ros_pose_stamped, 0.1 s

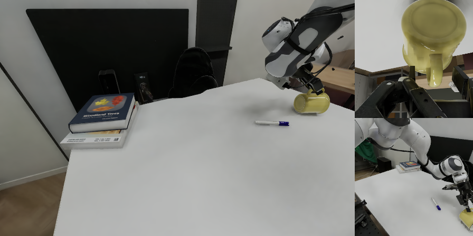R 573 -322 113, -37 -64 -67, 87 -50 0, 55. Camera 298 447 377, 75 -33 -58, -42 -91 -2
pose: {position: {x: 0.5731, y: -0.3219, z: 0.1131}, orientation: {x: 0.791, y: 0.456, z: -0.353, w: 0.204}}
gripper: {position: 0.0553}

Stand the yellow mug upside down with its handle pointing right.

pose: {position: {x: 0.5743, y: -0.3263, z: 0.1083}, orientation: {x: 0.794, y: 0.450, z: -0.355, w: 0.201}}
gripper: {position: 0.0158}
